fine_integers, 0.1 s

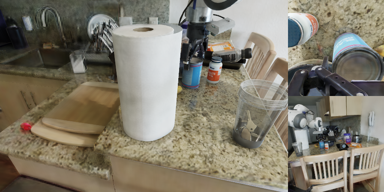R 684 39 86, 0 0 -100, -16 99 0, 89. Camera 258 589 369, 69 -50 -53, -60 -80 -3
68436,3855,8625,2516,-31305,40,8880

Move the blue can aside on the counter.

68626,3943,8812,2518,-31319,21,8872
